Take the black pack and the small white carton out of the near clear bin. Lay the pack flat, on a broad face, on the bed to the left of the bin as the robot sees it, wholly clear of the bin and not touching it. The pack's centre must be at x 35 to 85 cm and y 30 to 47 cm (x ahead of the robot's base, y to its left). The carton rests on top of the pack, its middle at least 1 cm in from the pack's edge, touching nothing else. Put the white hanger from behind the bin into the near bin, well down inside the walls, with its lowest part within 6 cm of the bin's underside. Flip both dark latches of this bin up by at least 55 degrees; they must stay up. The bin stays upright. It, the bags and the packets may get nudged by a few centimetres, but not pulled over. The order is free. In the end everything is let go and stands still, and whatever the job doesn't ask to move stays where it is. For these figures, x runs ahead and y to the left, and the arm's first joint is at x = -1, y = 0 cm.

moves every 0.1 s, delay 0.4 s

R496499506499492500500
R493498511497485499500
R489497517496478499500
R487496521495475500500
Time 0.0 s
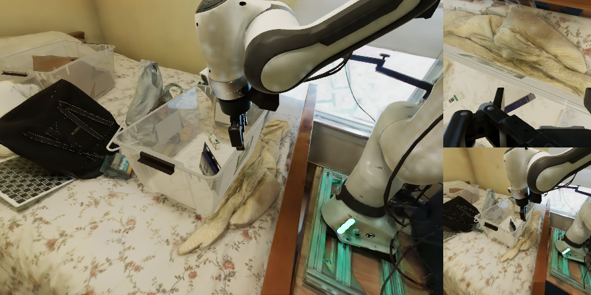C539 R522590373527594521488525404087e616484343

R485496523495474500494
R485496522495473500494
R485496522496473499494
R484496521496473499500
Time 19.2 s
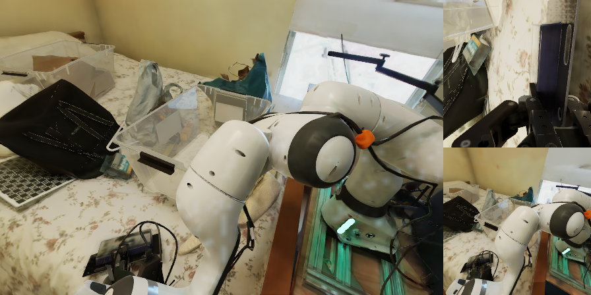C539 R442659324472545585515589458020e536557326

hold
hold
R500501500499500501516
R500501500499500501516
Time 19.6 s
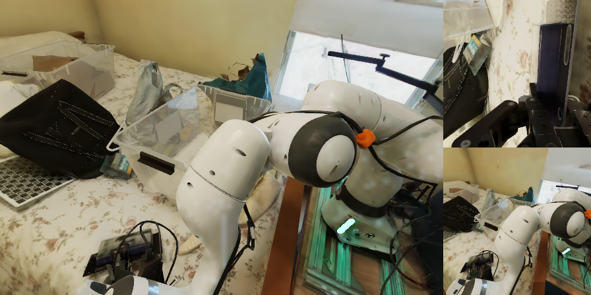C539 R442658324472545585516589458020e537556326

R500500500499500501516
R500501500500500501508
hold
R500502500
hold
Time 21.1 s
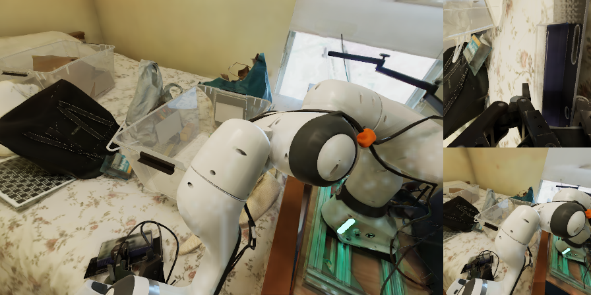C539 R443658323471545584515589457036e537556326

R523483485502506499490
R525473514503508499490
R525464541503508500485
R526456556503508500492
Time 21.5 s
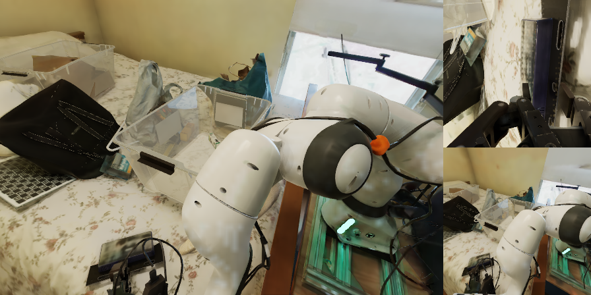C539 R447658310468546583516589457036e539555320

R529450561503507499485
R532447561504506499492
R533445556504505500486
R532444552504504500492
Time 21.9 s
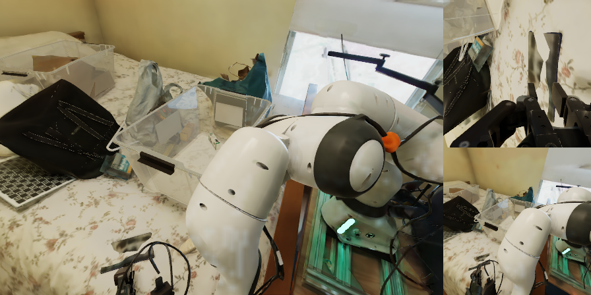C539 R451652311471544585513590458021e540551320

R529441547503502500493
R525440545
R520437541
R516436539
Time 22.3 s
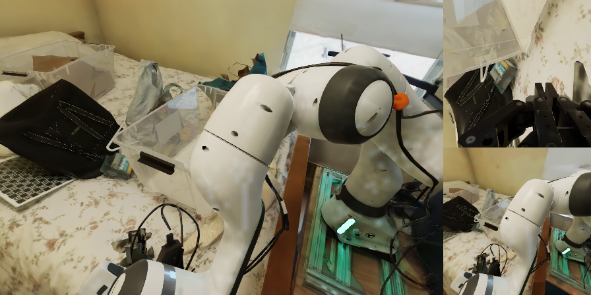C539 R456639330477541588510591460004e541535330

R512453524498498498500
R509470510498498498500
R507486498499497497500
R504496491499497497500
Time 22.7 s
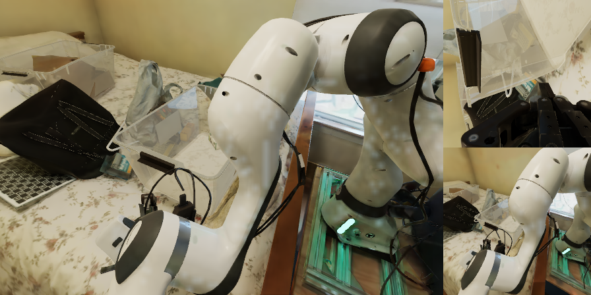C539 R461623345480538590507593463000e548520338

R502500490499498497500
R499499490499498498500
R498497492
R497497495
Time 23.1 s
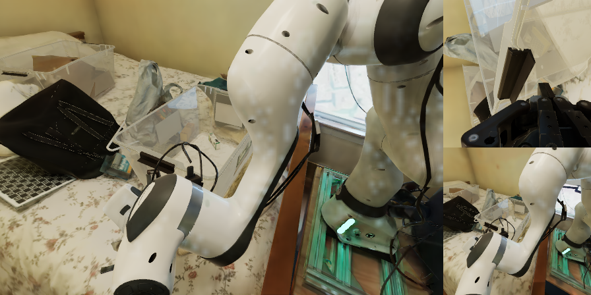C539 R464613352479538590507593463000e554511342

R497497498
R498498501
R498499501
hold
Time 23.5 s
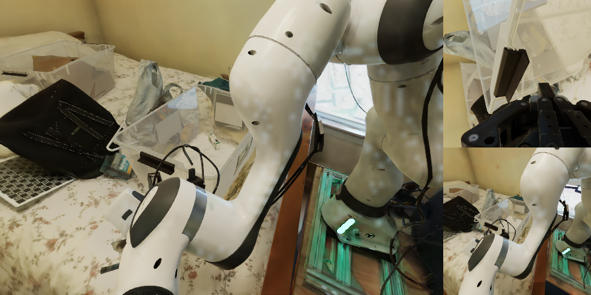C539 R465614350478538590509592463000e554510341

hold
hold
hold
hold
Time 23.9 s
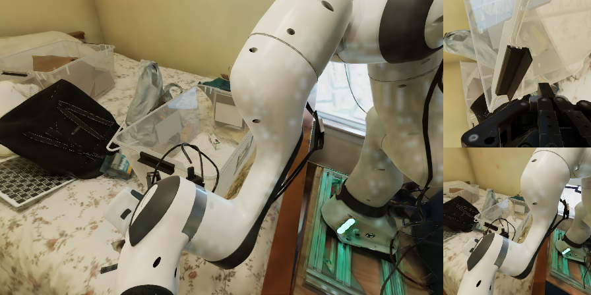C539 R464613350478539590509592462000e555510342

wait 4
R498505507
R497508515
R496511523
R494513528
R494510527
R494507523
R495502515502497501500
